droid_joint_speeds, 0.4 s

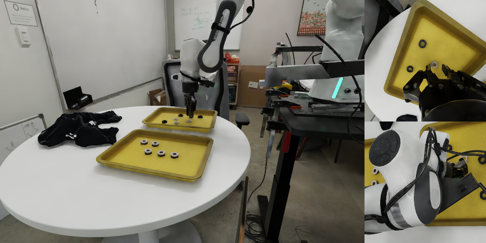R joints -3 47 2 -116 -7 163 -21, 568 1 38, 0 -1 -100, -46 89 0, 39. Camera 403 872 342, 21 -91 -36, -97 -22 -1

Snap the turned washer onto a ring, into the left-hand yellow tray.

[0.01, 0.11, 0.00, 0.10, 0.00, 0.01, 0.00, 0.55]
